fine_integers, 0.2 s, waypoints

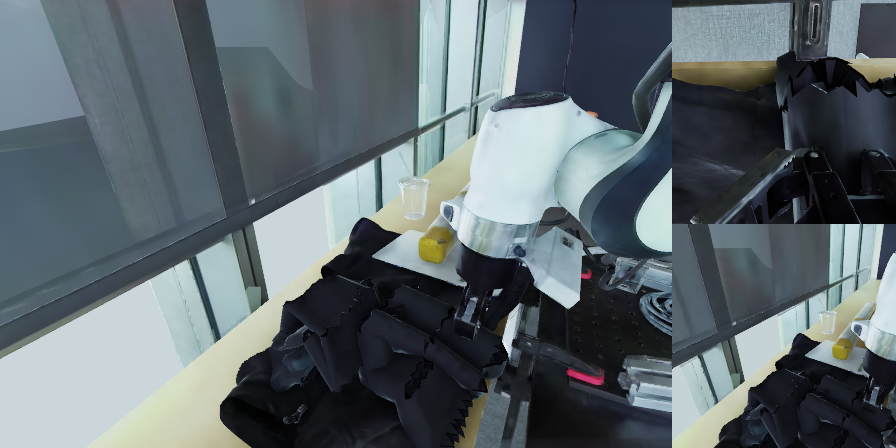R 421 161 63, 11 0 -99, -1 100 -1, 22. Camera 341 578 444, 54 -73 -41, -82 -56 -9
42062,16140,6342,-222,30340,-77,2165

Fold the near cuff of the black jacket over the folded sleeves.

42254,16137,8734,-146,30259,0,17
